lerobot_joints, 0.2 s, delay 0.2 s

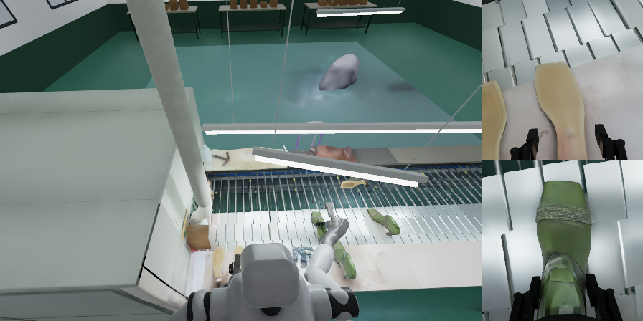R joints 28 5 41 -64 -63 50 56, 497 -462 47, 41 -4 -91, -10 -100 0, 52. L joints 27 42 48 -130 -37 24 51, 240 111 97, 69 -14 -71, -23 -97 -3, 65. Camera -95 79 1362, 68 0 -74, -2 -100 -2
{"right_j1.pos": 27.6, "right_j2.pos": 4.9, "right_j3.pos": 40.6, "right_j4.pos": -63.7, "right_j5.pos": -63.4, "right_j6.pos": 50.0, "right_j7.pos": 56.2, "right_grip.pos": 72, "left_j1.pos": 27.1, "left_j2.pos": 41.7, "left_j3.pos": 47.5, "left_j4.pos": -130.2, "left_j5.pos": -36.8, "left_j6.pos": 24.0, "left_j7.pos": 51.1, "left_grip.pos": 89}

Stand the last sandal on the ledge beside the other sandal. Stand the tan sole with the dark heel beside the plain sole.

{"right_j1.pos": 27.6, "right_j2.pos": 5.0, "right_j3.pos": 40.4, "right_j4.pos": -64.4, "right_j5.pos": -63.3, "right_j6.pos": 49.9, "right_j7.pos": 56.1, "right_grip.pos": 16, "left_j1.pos": 27.1, "left_j2.pos": 41.7, "left_j3.pos": 47.5, "left_j4.pos": -130.2, "left_j5.pos": -36.8, "left_j6.pos": 24.0, "left_j7.pos": 51.1, "left_grip.pos": 92}
